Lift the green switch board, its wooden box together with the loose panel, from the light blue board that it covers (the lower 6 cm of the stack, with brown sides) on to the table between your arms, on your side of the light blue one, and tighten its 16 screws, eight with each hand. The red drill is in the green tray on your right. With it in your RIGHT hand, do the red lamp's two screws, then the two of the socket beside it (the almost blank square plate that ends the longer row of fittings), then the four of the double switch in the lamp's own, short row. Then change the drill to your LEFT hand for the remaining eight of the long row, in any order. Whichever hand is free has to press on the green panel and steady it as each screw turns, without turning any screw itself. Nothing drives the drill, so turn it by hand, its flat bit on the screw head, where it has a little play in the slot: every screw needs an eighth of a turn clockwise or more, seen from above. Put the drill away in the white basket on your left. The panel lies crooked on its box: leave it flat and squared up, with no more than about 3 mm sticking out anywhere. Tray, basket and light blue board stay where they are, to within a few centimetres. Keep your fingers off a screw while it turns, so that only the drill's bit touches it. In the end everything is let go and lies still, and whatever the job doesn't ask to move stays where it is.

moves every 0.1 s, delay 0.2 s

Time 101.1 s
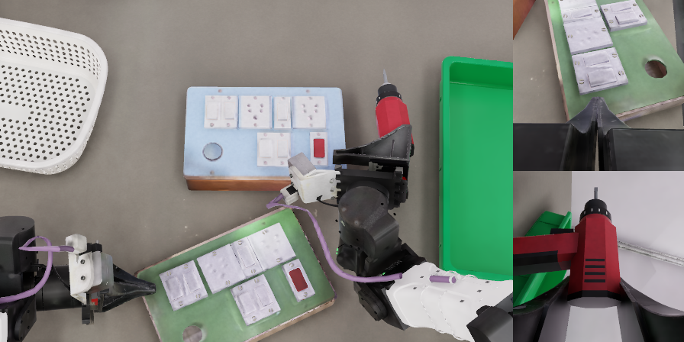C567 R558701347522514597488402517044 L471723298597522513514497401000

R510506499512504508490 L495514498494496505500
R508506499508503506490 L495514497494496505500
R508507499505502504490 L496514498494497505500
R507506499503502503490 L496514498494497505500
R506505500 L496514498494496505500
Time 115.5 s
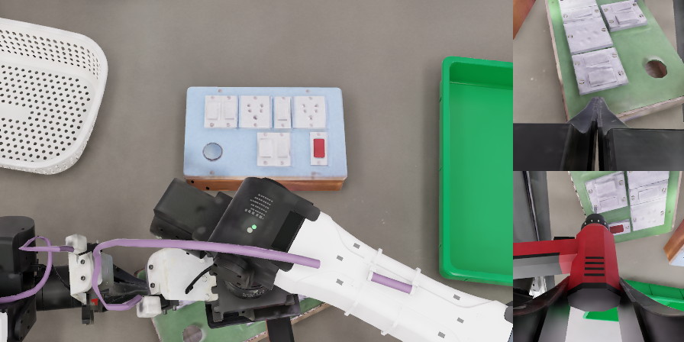C567 R512691290499600499485500599044 L471723298597522513514497401000

R498513501498500496490 L495514498494496505500
R498515501498500496490 L495514498494496505500
R499515501498500496490 L495514498494496505500
R499515501498500496490 L496514497494497505500
R499515501498500496490 L496514497494497505500
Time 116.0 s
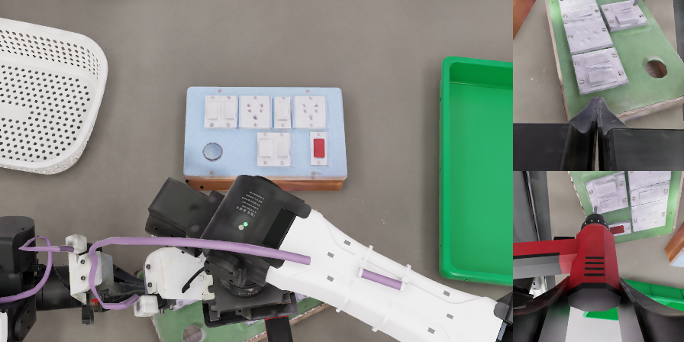C567 R512691290500600499485501599044 L471723298597522513514497401000

R499515501498500496490 L496514497493496505500
R499515501498500496490 L496514498493496505500
R499515501498500496490 L496514497493496505500
R499515501498500496490 L495514498494496505500
R499515501498500496490 L495514498494496505500
R500515500498511497490 L495514498494496505500
R500515500498522497490 L496514497494497505500
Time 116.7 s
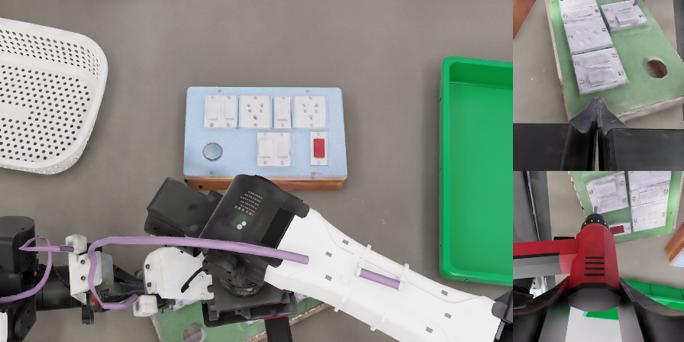C567 R512691290500600499485501599044 L471723298597522513514497401000

R500515500499545497490 L496514497494497505500
R500515499499563497490 L496514497493496505500
R500514500498577497490 L496514497493496505500
R499514500498584497490 L496514498494496505500
R498514500497588497490 L495514498494496505500
